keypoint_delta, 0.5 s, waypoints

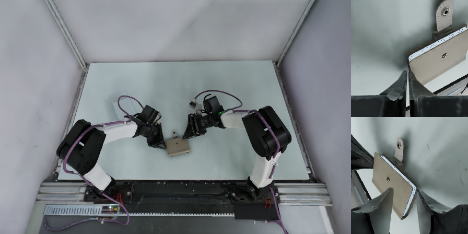R 33 912 432, -80 59 2, 55 74 39, 30. L -71 925 386, 47 87 11, 88 -48 6, 0. Camera 944, -2 86 51, 100 2 0

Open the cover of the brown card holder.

R501502507503503495497497493 L500500500501500501501500501
